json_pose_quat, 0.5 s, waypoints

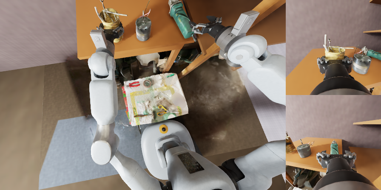R 801 -232 626, 94 8 -33, 8 -100 0, 101. L 917 207 608, 94 -26 -21, -27 -96 0, 90. Camera 398 174 1022, 20 -5 -98, -26 -97 0
{"right": {"position": [0.801, -0.232, 0.626], "rotation": [0.022, -0.815, -0.034, -0.578], "gripper": 0.101}, "left": {"position": [0.917, 0.207, 0.608], "rotation": [0.086, 0.770, -0.103, 0.624], "gripper": 0.090}}

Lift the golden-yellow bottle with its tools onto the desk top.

{"right": {"rotation": [0.023, -0.815, -0.034, -0.578]}, "left": {"position": [0.917, 0.207, 0.595], "rotation": [0.085, 0.771, -0.103, 0.622], "gripper": 0.049}}
